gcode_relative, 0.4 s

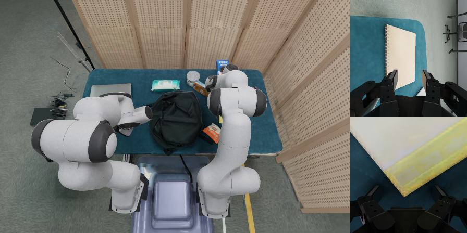R 622 -328 7, -1 -1 -100, -77 63 1, 85. L 306 382 131, -1 80 -60, 13 60 79, 42. Camera -128 -40 1134, 46 3 -89, 5 -100 -1

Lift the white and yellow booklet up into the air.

T1 G91 G1 X-10.6 Y-4.8 Z0.7 A0.0 B0.0 C0.0 S85.0
T2 G91 G1 X0.0 Y0.0 Z0.0 A0.0 B0.0 C0.0 S41.6
